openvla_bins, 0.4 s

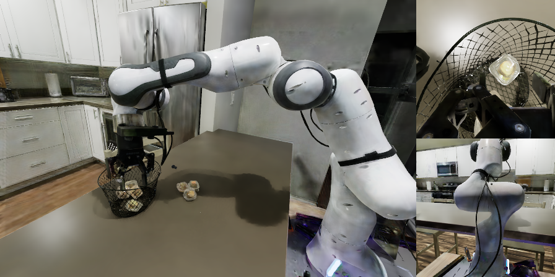R -229 147 527, 10 99 -4, -70 4 -71, 63. Camera 408, 7 -94 -34

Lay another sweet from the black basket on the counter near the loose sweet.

128 129 129 129 129 128 180
